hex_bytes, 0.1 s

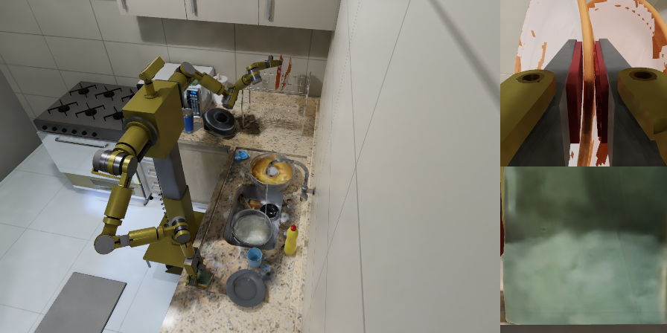R -251 1466 733, 9 100 -2, -21 0 -98, 82. L 194 942 1962, 54 30 78, 82 -40 -41, 6. Camera 1634, 0 69 72, 100 0 0

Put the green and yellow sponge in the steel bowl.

8008008007FD7FE81B7ED80E8027FD7EE80A7EC8DD
